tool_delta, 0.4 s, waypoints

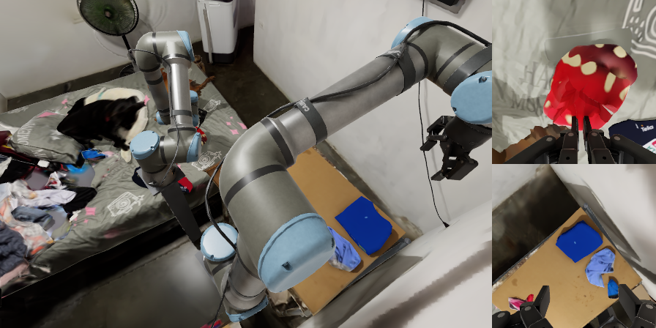R 470 508 344, 0 100 1, -11 1 -99, 87. L -355 1188 1103, -18 97 16, -24 12 -96, 9. Camera 939, 0 83 56, 100 -1 0

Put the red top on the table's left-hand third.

R500500500500500500501 L506509344500500500491
